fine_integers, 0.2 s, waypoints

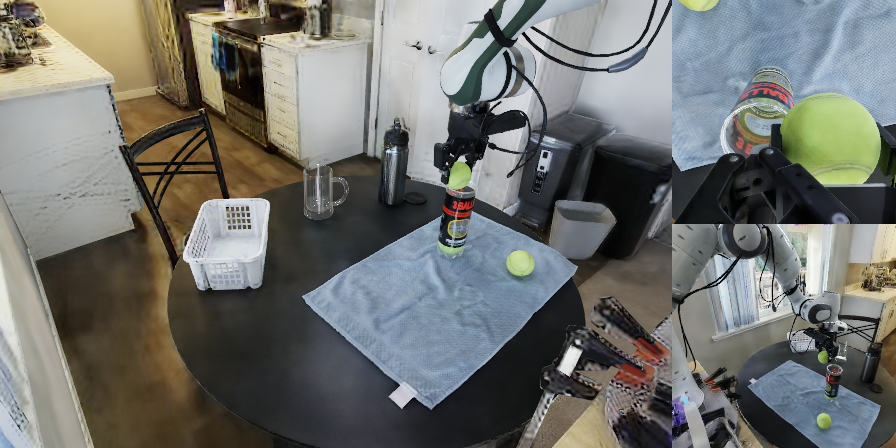R 634 -162 267, 1 -1 -100, 16 99 -1, 65. Camera 63 635 744, 67 -51 -55, -60 -80 1
63397,-16181,26685,2472,31243,-219,6529

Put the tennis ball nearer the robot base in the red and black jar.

64593,-19000,28511,3000,31334,-41,2479
